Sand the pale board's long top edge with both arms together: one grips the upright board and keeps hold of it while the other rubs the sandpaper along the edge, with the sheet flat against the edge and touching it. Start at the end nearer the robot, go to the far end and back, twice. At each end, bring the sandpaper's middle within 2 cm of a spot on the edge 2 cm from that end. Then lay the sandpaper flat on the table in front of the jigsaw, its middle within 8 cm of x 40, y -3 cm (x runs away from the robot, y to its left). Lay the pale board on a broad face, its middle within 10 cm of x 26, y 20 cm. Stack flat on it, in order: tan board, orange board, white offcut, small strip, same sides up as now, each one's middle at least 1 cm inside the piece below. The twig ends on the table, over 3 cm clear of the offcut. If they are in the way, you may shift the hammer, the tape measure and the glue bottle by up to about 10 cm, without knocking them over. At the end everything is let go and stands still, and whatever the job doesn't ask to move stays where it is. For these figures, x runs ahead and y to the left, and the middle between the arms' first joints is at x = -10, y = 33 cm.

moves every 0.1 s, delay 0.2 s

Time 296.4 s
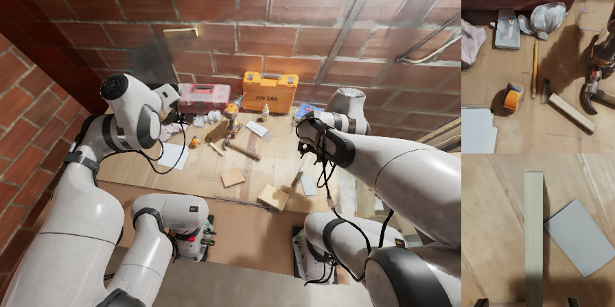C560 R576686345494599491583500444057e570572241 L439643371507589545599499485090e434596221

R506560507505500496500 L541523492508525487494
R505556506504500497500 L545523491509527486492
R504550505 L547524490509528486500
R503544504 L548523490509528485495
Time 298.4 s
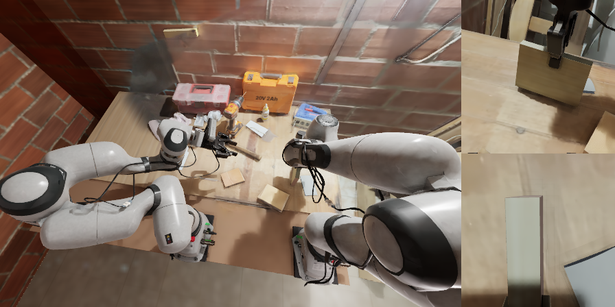C560 R571710349499600500597501474020e573569258 L499685362589546493498487401062e374605283

R476492497500451499490 L534525497505523490500
R475492498500451499490 L531522497505520490500
R475493498500451499490 L529520496504516490500
R475493499500451500490 L525519496503512491500
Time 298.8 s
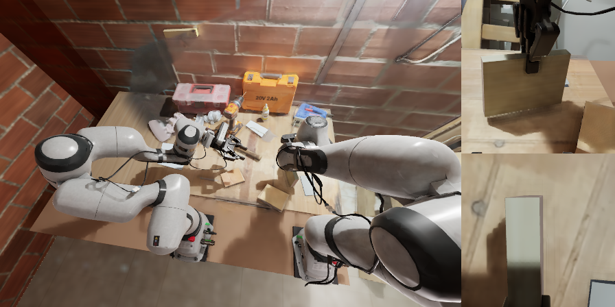C560 R563710348500600500598500520020e574569256 L509696361587541474474493404057e375609308

R475494499499451500490 L521518495502508492500
R475495500499452499490 L518518495501505493500
R475497500499453499490 L517519495501503493500
R478498500499459499490 L517520496501501494500
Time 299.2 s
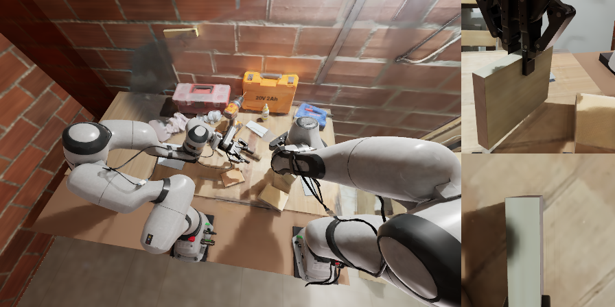C560 R555709347499600501581500558020e576569256 L515703360585539465463497407057e379614321

R481499500498464499490 L518521497501500495500
R489500501498475499490 L515513498501500496500
R495500502498484499490 L512505500501500496500
R499501503498491499490 L509499502502500496500e494520503
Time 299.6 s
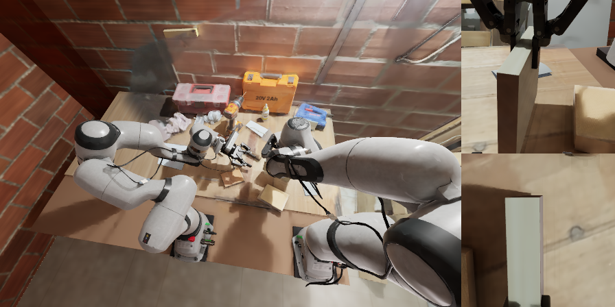C560 R548708346499600502549499587020e577569256 L518711358585537462461497408057e380620327

R501500503498494499490 L506497503502500496500e493517500
R501500502498495499490 L505497503501499497500
R501500501498496500490 L506497502501499497500
L505497501500499497500
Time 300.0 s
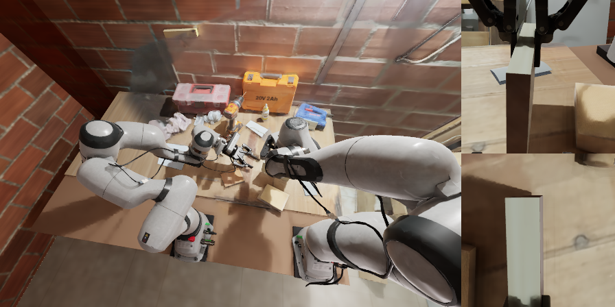C560 R547708346500600501542499591020e577568257 L519713358585536462460498408057e380623329

L504497501
L502497501
L500498501
hold
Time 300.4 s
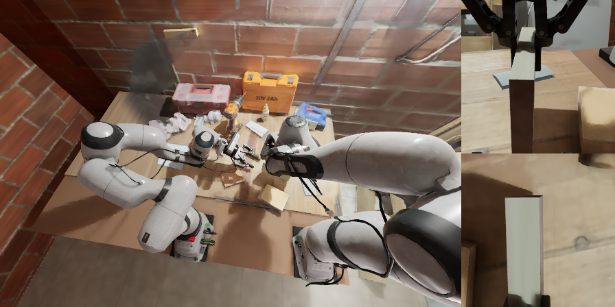C560 R547708347500600500539500592020e578568259 L521712358586534462460500408057e379625329

L498500499
L498501499
L499501498
L499500498
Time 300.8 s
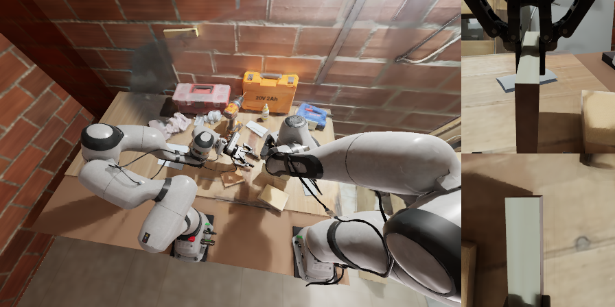C560 R547708347500600499539501592020e578568259 L521712359587533463461500408057e379627329

L499500498
L499500498
L499500498
R500506500 L504505496
R500512500 L508509493
R500516500 L515515490
R500520501 L521521488
